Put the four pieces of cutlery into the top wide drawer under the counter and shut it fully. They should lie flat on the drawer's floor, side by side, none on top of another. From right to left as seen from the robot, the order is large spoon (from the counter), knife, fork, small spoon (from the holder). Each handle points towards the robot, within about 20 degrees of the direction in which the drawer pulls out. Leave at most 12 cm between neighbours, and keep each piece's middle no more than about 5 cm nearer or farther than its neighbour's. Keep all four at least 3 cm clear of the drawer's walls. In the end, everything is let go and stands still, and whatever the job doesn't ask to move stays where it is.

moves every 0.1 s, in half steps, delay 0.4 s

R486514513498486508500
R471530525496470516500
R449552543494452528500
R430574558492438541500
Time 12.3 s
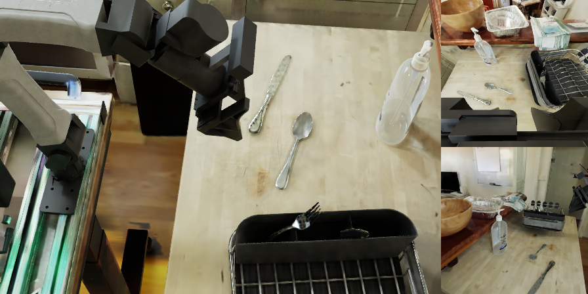C558 R512690377575566494491502400073

R416592568488428548500
R406606570485424553500
R402612568479424555500
R404612564476424553500
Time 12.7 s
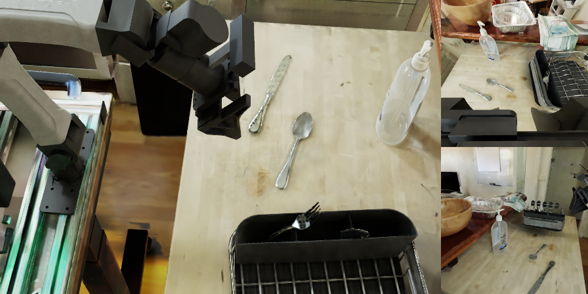C558 R510692380572569501503498400073

R407610563471426550500
R409606560466428545500
R412602555460430540500
R415598547456432535500
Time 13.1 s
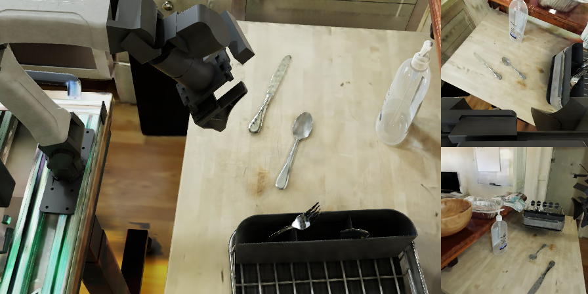C558 R499703391553583517539494408073

R418596542453434529491
R421596541451434524491
R429594543449438514476
R439592546450442505484
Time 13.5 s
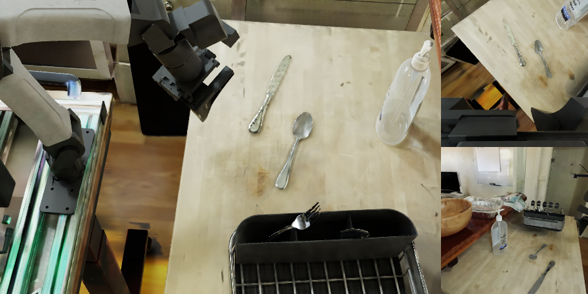C558 R487717404528594520573493432073

R461602547449460486479
R476614544451478469500
R496626532454500450493
R512628525459514437505
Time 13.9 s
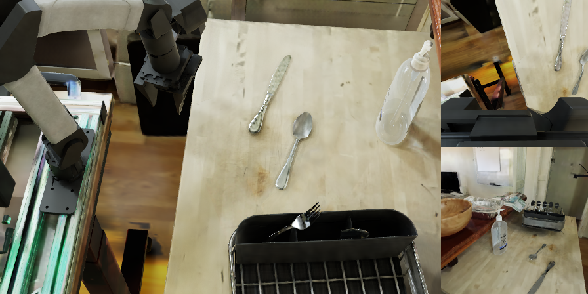C558 R474731415511599505594491467045

R529622518467520430500
R538614514471520428500
R549596510480518432500
R557586513485514435500
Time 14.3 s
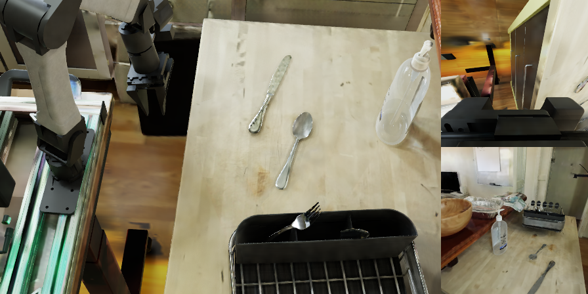C558 R467750423522596481597476492035

R548564508491510450500
R534550500490506463500
R518524496494504477500
R508508493496502486500
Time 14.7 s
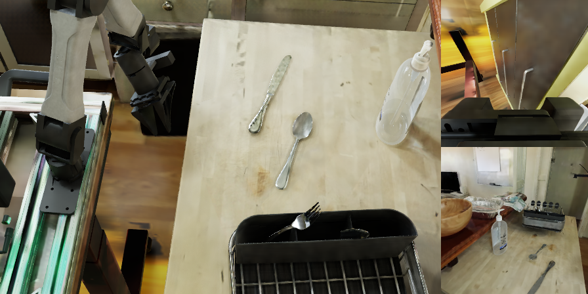C558 R470770424546580461585448494035

R502500492496500491500
R500500491496500495500
R499500490496500495500
R499502490
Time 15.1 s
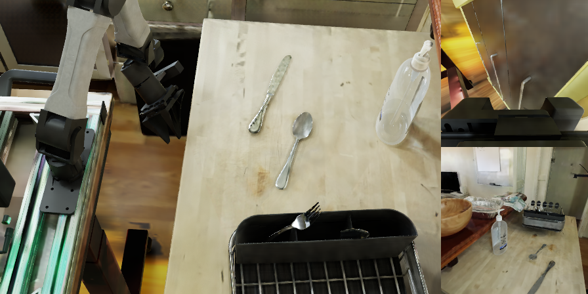C558 R475778425557570457576435493035

R499502490
R496502491
R498502492
R498500495
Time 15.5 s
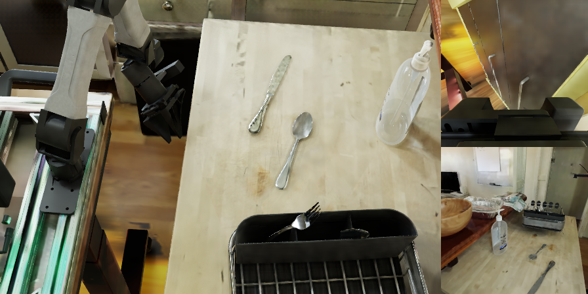C558 R476778426558569457574433493035

R498500495
R498500495
R498500495
R498500495
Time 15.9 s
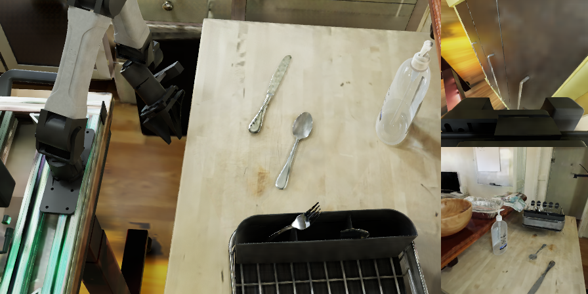C558 R476778425559568456573432494035

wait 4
R524510506506494494500
R547520514512488486500
R562530511514484483500
R574532506515484481500
R567530507515486485500
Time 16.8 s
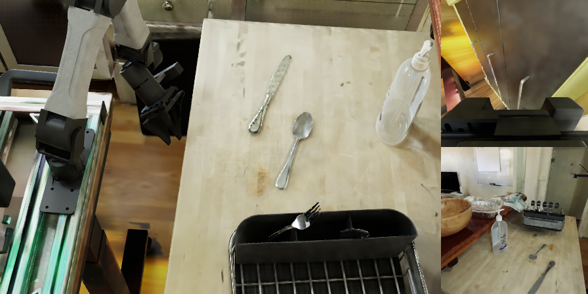C558 R476778424559567456573432494035

R560528512513488489500
R548526512511490492500
R539524507509492496500
R527514505506494497500
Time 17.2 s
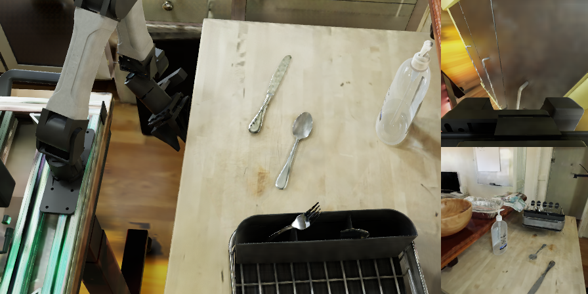C558 R482783422565565461570428496035

R518506505504496497500
R512502511504496497465
R510500510503498499465
R508500507503498499479
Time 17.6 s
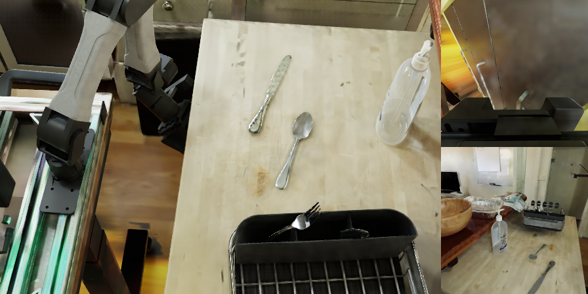C558 R488787421568565465568427496035

R501506507503498506494
R501506507503498506494
R501506507503498506494
R483512514512492516494
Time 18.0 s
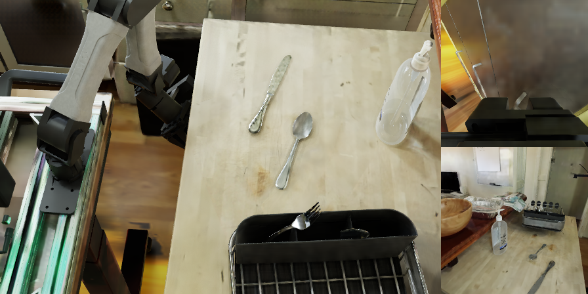C558 R489786421570563466566425496006

R467516519518488526494
R446516521524484536494
R429516523526482544494
R411514522528482549494
R402514522527484551494
R396512519525488550494
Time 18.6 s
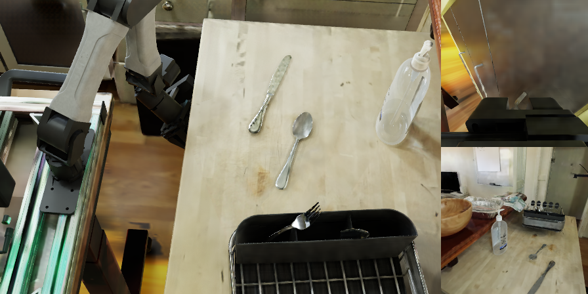C558 R489787421568566470568427495006

R396510516522492548494
R394510511516494545494
R396508512516496543494
R408506510512496536494
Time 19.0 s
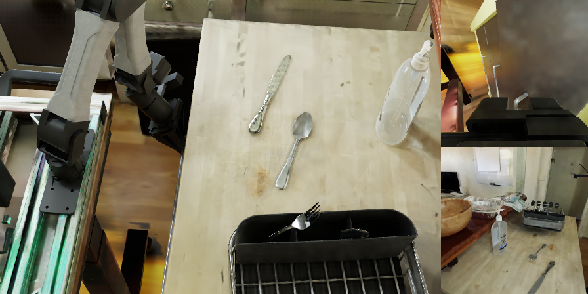C558 R481787422558579481580440494006

R420502509510498533494
R442502507507498524494
R458502507504500518494
R469502506502500513494
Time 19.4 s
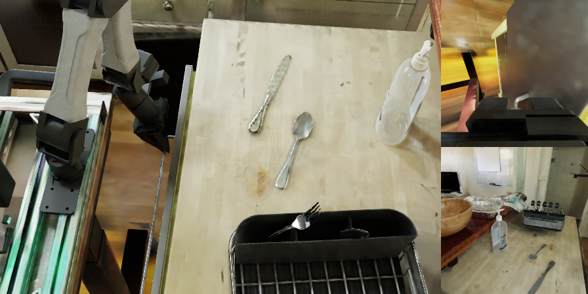C558 R469787423543590492590456493006

R473502504501500510494
R475502505501500510494
R475502505501500510494
R475502505501500510494
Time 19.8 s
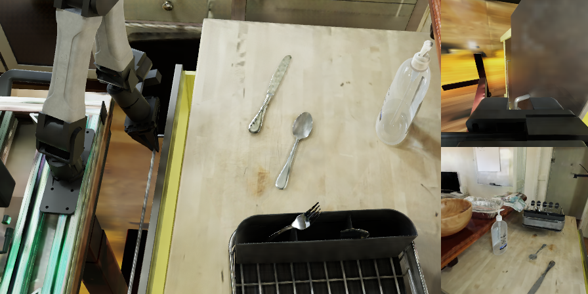C558 R464788424537593495593463493006

R479502505501500510494
R485502503502500508494
R494502503
hold
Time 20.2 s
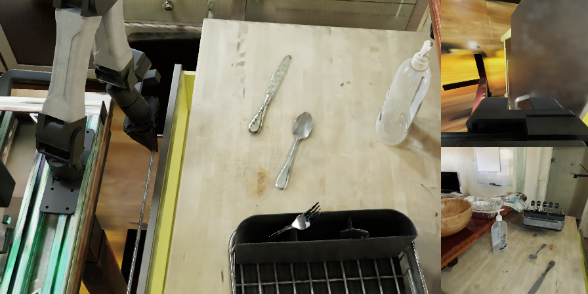C558 R463788424536593494593464493006

hold
R504500502
R504502502
R504502502
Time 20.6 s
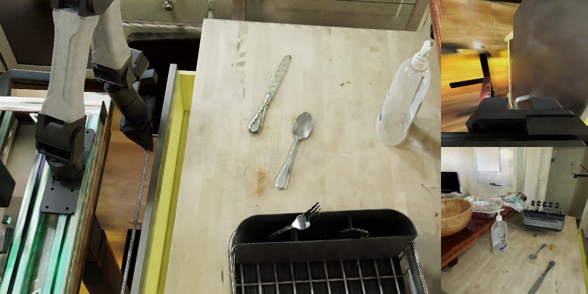C558 R460788424532595495594468493005

R504500502
R504500502
R504500502
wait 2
R504500502501500498516
R504500502501500498516
R504500502501500498515
R514496494498502492500
R517494493497502489500
R515496492496502491500
R513496493496502491500
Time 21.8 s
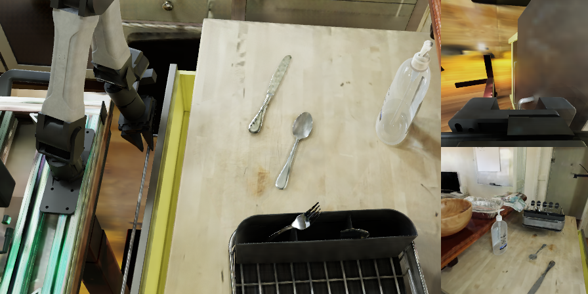C558 R458788425528596497596472493023

R513496493498502492500
R500472479490500501500
R489448467483500514500
R486410467485498519494
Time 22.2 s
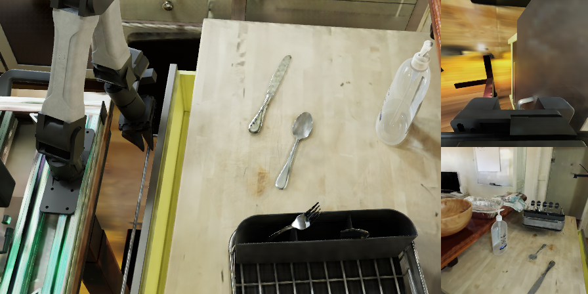C558 R459788426528596498596472493021

R487382473489498521494
R503372486493496512488
R514376491495494504493
R552412496497494494491
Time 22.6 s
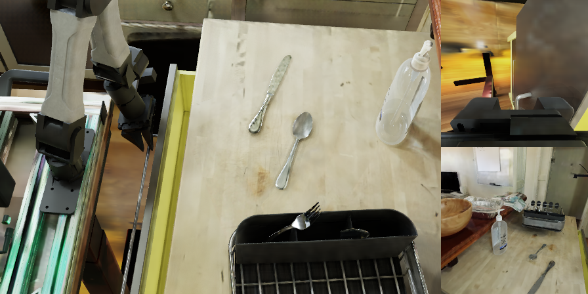C558 R459784424528596495596472494020

R588444497498494483500
R605482491497498480500
R608500494497498476500
R580530504502498480500
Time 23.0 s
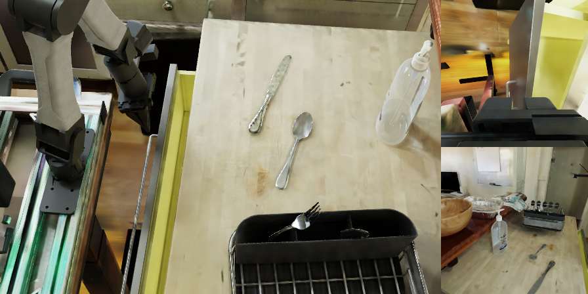C558 R462765426527596498596473493000

R552552512504498484500
R524562511502498492500
R505564503
R487544495498500504500
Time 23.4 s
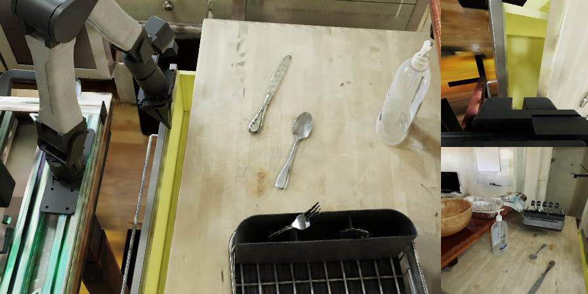C558 R476763424534594497594466492000

R476526494498500508500
R463516493498500520500
R447516492498500529500
R430514492500500543500
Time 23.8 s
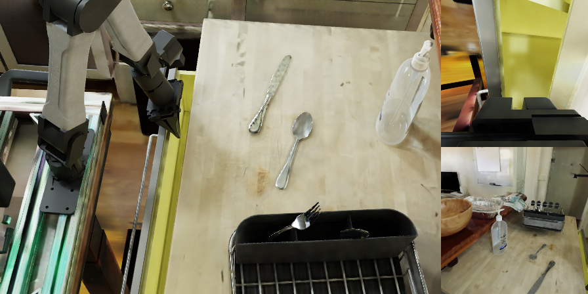C558 R479773424537593496593463493000

R410514495501502557500
R394514499503502561500
R383510503505504557500
R382508504505504550500
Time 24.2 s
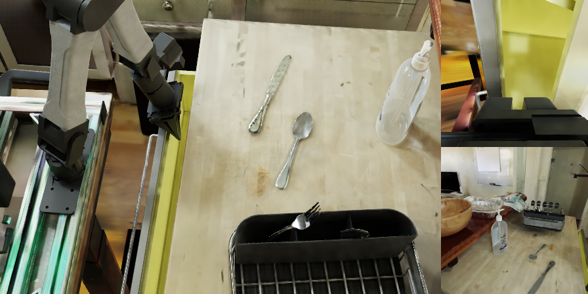C558 R479774424537593496593463493000

R382506504505504546500
R392504503506502540500
R403502502504502534500
R425500500504502527500
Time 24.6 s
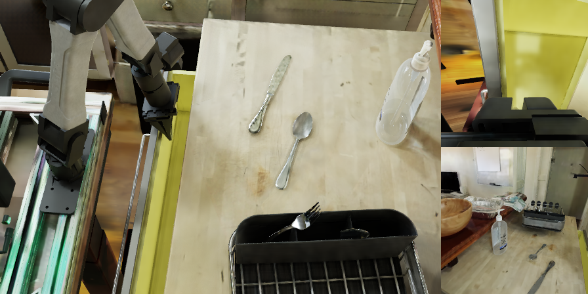C558 R472775424522597496597477493000

R446500498502504522500
R459498496502504517500
R466498495502504517500
R466498495502504517500
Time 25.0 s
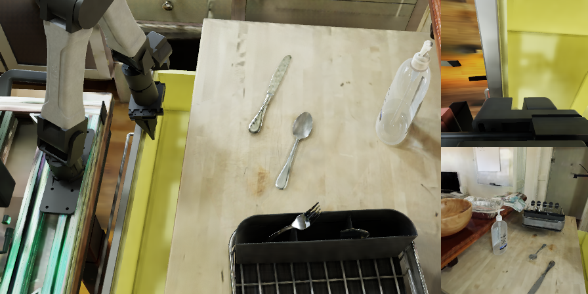C558 R462775425512599497599488494000

R466498495502504517500
R467498498503504515500
R467498498503504515500
R470500497501502514500
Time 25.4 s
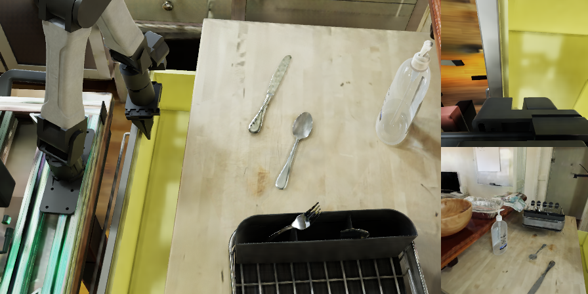C558 R460776425510599497599490494000

R470502497500502513500
R471502496500502513500
R471502496500502513500
R471502496500500513500
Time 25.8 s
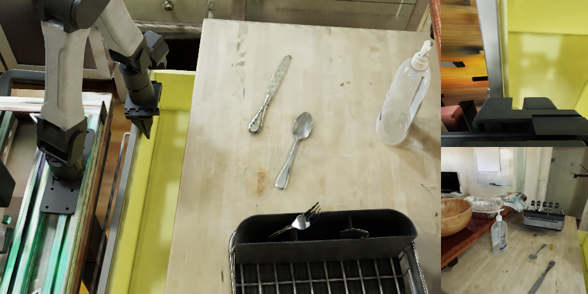C558 R460775426510599499599490493000

R471502496500500513500
R471502496500500513500
R471502496500500513500
R471502496500500513500
R471502496500500513500
R471502496500500513500
R484492487497498514500
R501480478494496515500
R507452474497496519514
R521428473500496516510
R542392486510494510527
R543370492515492510514
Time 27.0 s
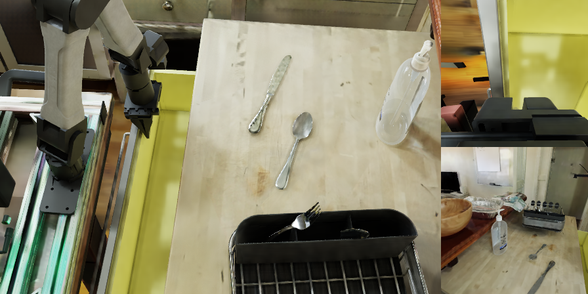C558 R459775426508600499599492492000

R579376479520492502523
R609392466522494494511
R631428434515498490516
R639452416510498490506
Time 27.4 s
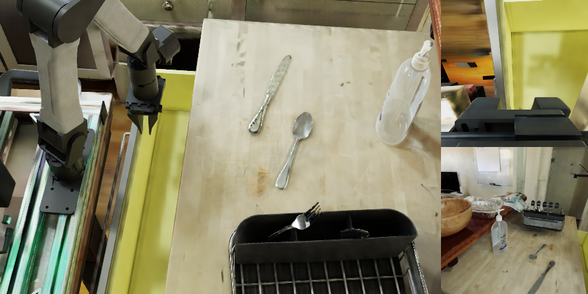C558 R460766423498600502599502489017

R644470410508498489508
R648480407507498490500
R649490405507500490500
R647492404507500490500
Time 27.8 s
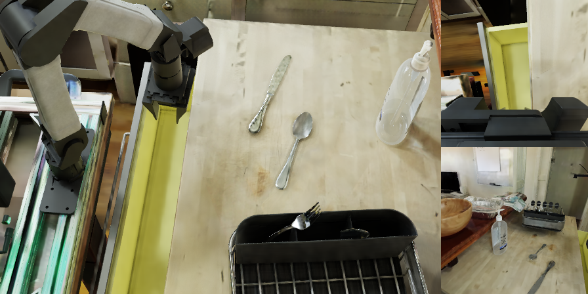C558 R476747417498598518598505482046

R646496402507502490500
R644498401505502491500
R637502406504504493500
R627504407502504492500
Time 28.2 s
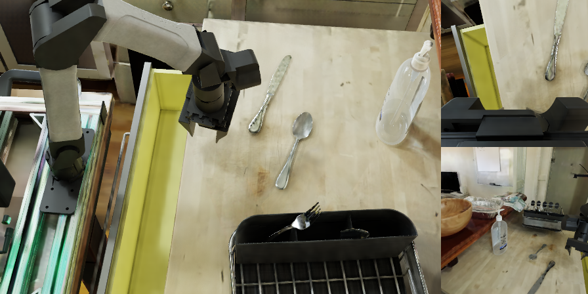C558 R497744403502597525596506472050

R601506423499502493500
R580506436497500494500
R545506458494498494500
R527508471493496496500
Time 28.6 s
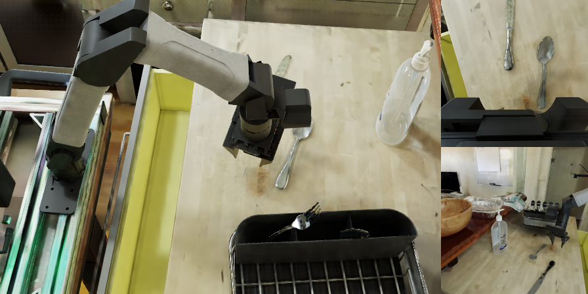C558 R520743389507595532593505465050

R512508477492494498500
R514508478490494497500
R518508475491494495500
R520508475489496494500
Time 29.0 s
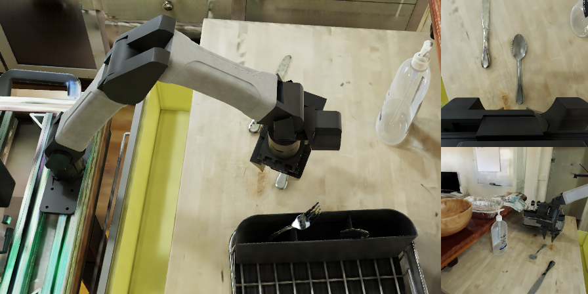C558 R531743383510593534592504461050

R518508475491496495500
R514504478491498495500
R511502483493500496500
R507500490
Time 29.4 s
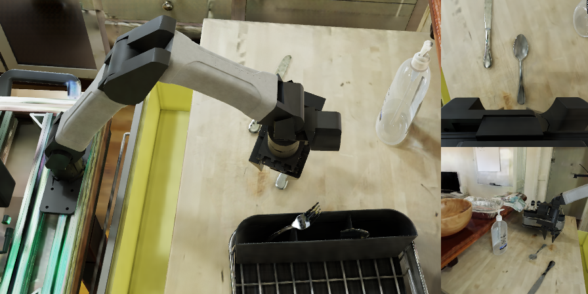C558 R531744383509593535593505463050

R505500496
hold
hold
hold
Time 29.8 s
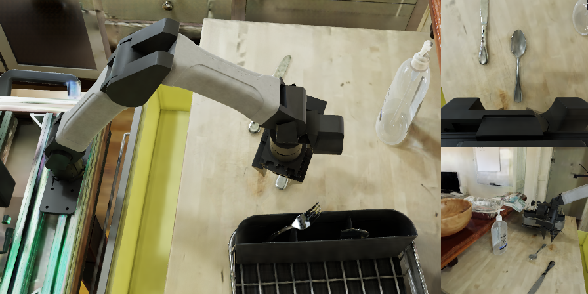C558 R532744380510594532593503464050

hold
R512510520
R526520537501504498500
R526532537
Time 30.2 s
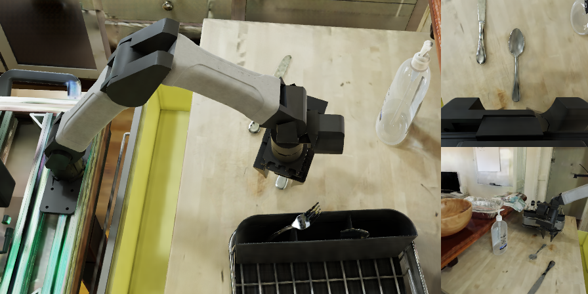C558 R533744380511594531593501464050

R519540533501502498500
R508534523
R499532511
R487528507500502504500
R480530507501500507500
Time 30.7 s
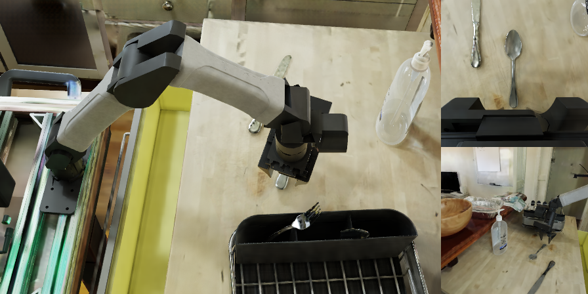C558 R536748382512594531593501463050

R480524507501500507500
R482518508502500505500
R485514508
R486510509
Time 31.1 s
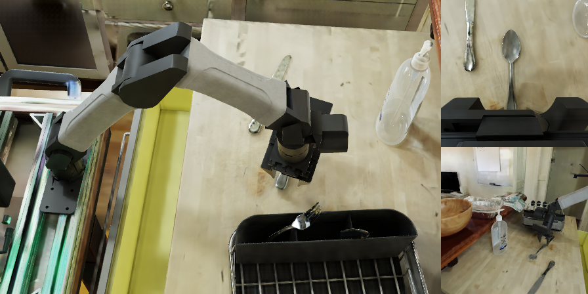C558 R537751383513594531593499463050

R486510509
R486510509
R486508509
R487508507
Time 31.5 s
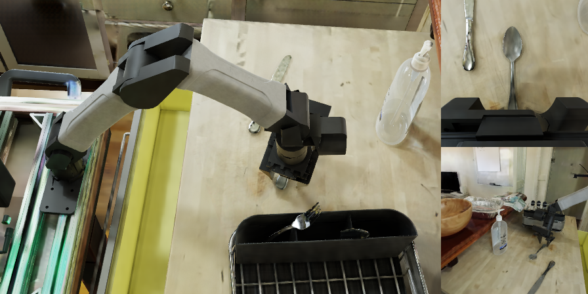C558 R537753383512594531593500463050

R487508507
R487506507
R487506507
R487508507
R487508507
R487508507501500507500
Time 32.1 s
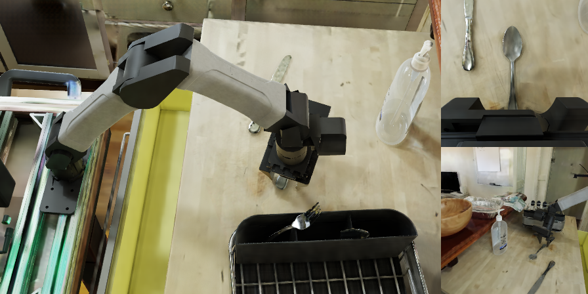C558 R537753383513594531593500463050

R487508507501500507500
R487508507501500507500
R487506507502500505460
R487506507502500505460
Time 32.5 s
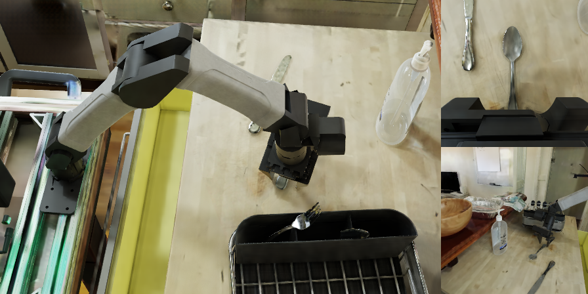C558 R537753383513594531593499463050

R495506504501500503461
R496500500501500503480
R496500498501500503480
R496500498501500503480
R491478500
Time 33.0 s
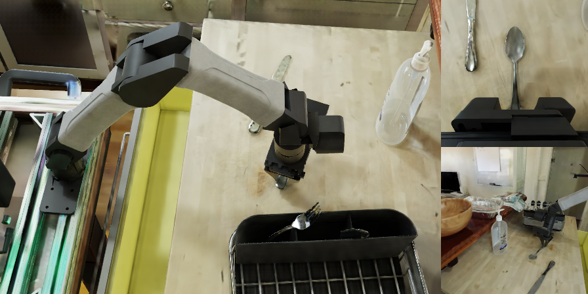C558 R535753384512594531593501463020

R485454499501500507490
R482430504501500503490
R486404509500498496490
R472406530500494484490
R453414550500490475490
R422432565501488478490
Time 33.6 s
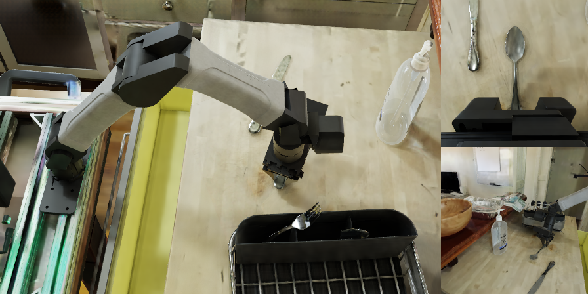C558 R533753385507595531593505463020

R417452569500486479490
R426462565501488478490
R431466565502490476490
R433466566500492475490
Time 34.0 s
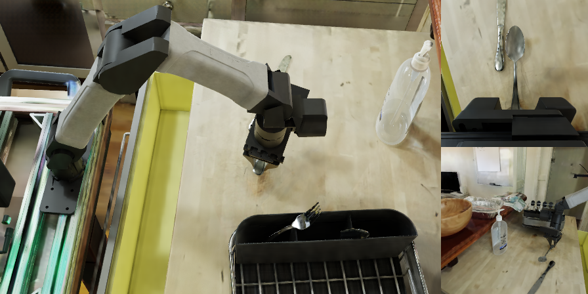C558 R520746391502595532594509467020

R435468570500494475490
R434474571499494477490
R432478572501496478490
R435480570502496479490
